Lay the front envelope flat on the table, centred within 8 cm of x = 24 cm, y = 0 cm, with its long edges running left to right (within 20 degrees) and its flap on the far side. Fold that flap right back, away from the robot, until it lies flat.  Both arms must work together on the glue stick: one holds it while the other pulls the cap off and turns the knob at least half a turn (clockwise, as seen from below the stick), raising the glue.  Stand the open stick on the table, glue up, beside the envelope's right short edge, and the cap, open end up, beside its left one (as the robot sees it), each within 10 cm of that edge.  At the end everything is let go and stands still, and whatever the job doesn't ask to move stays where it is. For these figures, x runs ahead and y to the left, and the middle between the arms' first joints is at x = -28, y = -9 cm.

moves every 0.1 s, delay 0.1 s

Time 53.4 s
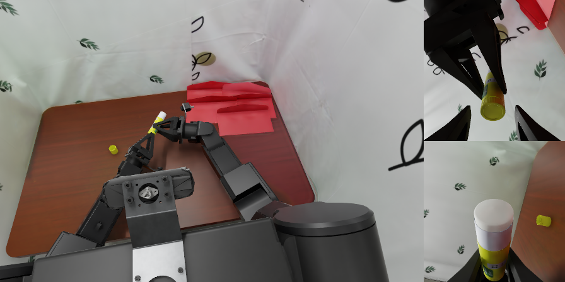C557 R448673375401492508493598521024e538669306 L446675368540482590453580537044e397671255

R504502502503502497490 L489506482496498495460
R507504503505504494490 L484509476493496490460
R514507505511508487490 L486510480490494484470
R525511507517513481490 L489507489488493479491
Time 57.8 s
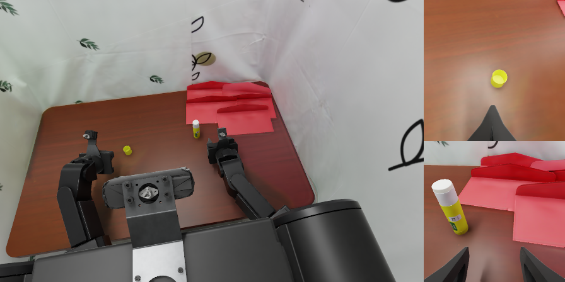C557 R502694378475537589596502526051e565674278 L413688357514567573599488492000e424680249

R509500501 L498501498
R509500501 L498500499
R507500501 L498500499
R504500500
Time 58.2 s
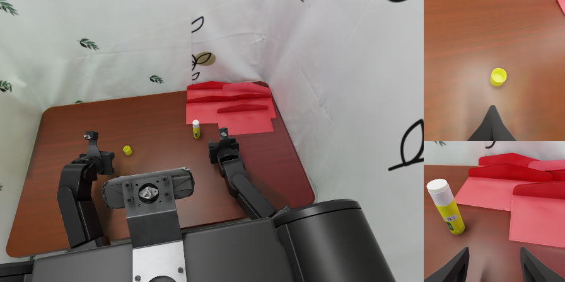C557 R503694378476537590597501525051e565674278 L413689356514567572599488491000e424680249

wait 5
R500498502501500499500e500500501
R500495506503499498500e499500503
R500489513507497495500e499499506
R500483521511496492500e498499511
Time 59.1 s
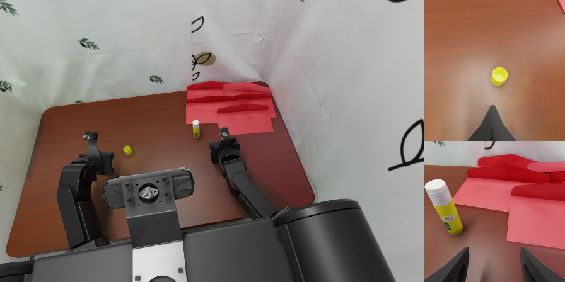C557 R504693379475536590596499527051e566674278 L412689356514567572599488491000e423680248

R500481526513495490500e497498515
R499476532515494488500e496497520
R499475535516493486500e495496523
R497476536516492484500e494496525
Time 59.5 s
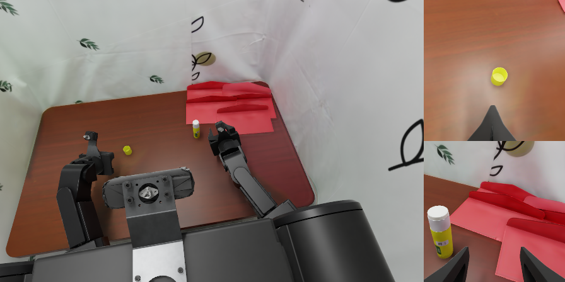C557 R503685387471521593591478534051e565673282 L412689356514567572599488491000e423680248

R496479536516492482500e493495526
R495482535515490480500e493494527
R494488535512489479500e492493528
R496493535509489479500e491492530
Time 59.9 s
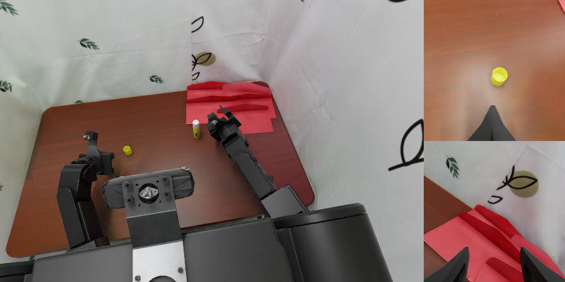C557 R500677398459509591574445539051e564671291 L412689356514567572599488491000e423680248

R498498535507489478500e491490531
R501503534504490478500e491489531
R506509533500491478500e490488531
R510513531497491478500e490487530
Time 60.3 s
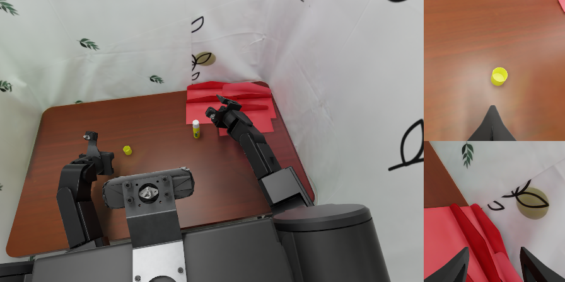C557 R501678409447517583542420543051e562667301 L412689356514567572599488491000e423680248

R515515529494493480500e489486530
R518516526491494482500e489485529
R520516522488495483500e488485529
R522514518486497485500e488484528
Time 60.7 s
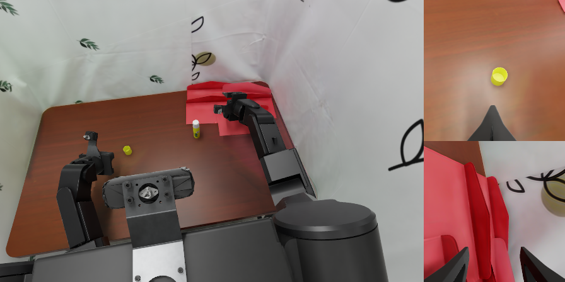C557 R510686418448543574508416554051e561662311 L412689356514567572599488491000e423680248

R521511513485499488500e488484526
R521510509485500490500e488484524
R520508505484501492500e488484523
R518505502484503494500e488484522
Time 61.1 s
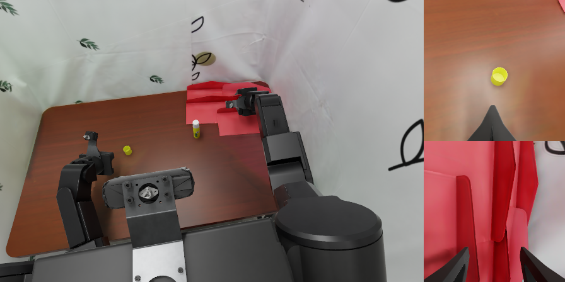C557 R523692422458565563491428569051e559657319 L412689356514567572599488491000e423680248

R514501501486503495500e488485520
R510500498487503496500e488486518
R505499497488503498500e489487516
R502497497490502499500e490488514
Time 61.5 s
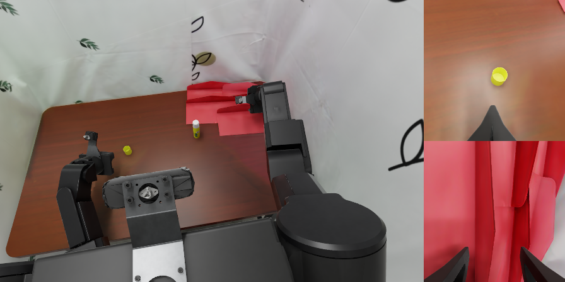C557 R537694420470583547489448585051e557651326 L412689356514567572599488491000e423680248

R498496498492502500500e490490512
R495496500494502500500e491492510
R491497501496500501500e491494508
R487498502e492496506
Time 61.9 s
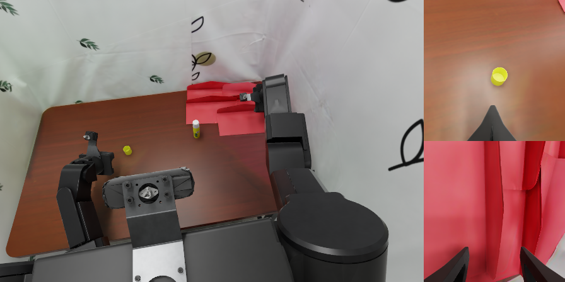C557 R542694418475588539491457590051e557648329 L412689356514567572599488491000e423680248

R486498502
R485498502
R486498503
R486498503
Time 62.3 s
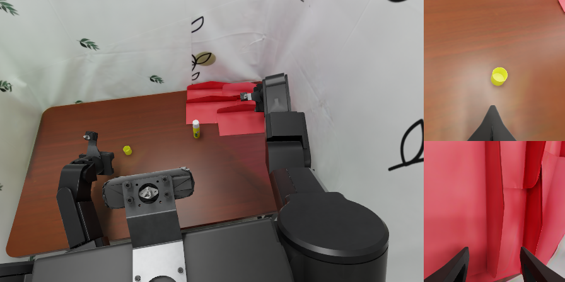C557 R542694418474589539491458590051e556647330 L412689356514567572599488491000e423680248

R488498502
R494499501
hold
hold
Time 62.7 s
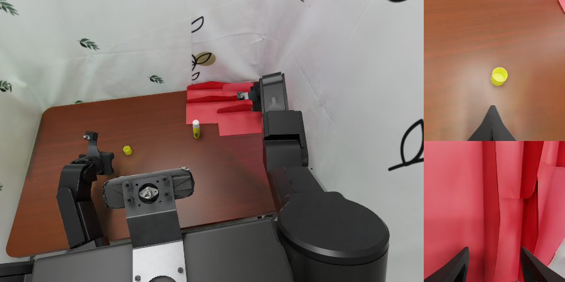C557 R539693419473588538491458590051e555647330 L412689356514567572599488491000e423680248

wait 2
L501502503501500500540
L502505505501501501540
L505514511501503502540
L506521517501504504536
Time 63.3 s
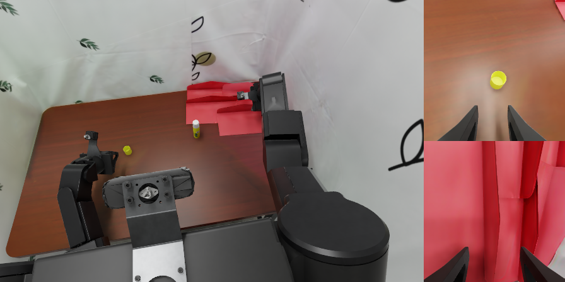C557 R539693419473588538491458590051e555647330 L413689357514565575599489490036e423680249

L507525519501504504523
L507521522502504503510
L507520522502504503500
L506521522502504504500
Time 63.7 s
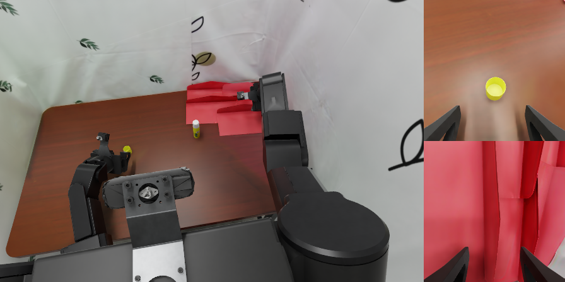C557 R539693419473588538491458590051e555647330 L416698364515563576599495485065e421679251

L506518518501504503500
L505515515500503503500
L502509511500502503500
L502505509
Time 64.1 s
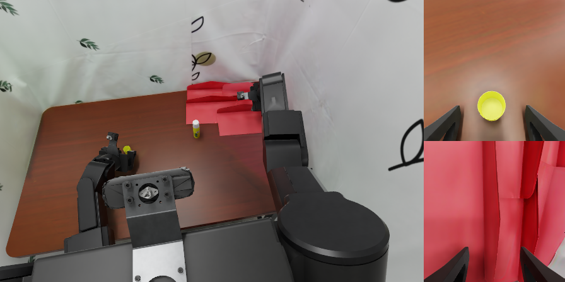C557 R539693419473588538491458590051e555647330 L418705369516562577598499481065e419678255

L499501506500500501477
L498499505501500501477
L498498505501500501488e495498503
L498499504
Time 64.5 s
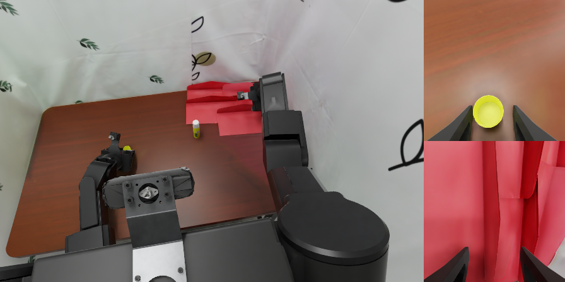C557 R539693419473588538491458590051e555647330 L419706370516562577598500480040e419678256

L499499503
L500498503
L500497504
L500498503
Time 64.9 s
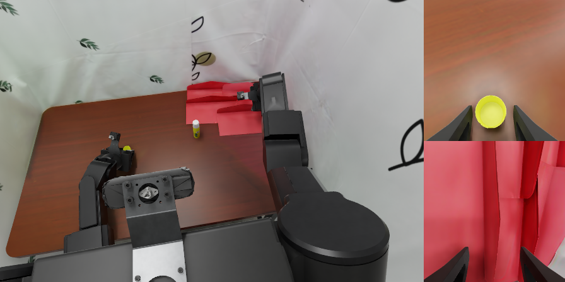C557 R539693419473588538491458590051e555647330 L418706371515562577598501480041e418678256

L500499501500500500460
L501500500500500500460
L500500500500500500473
L501501500500500500477
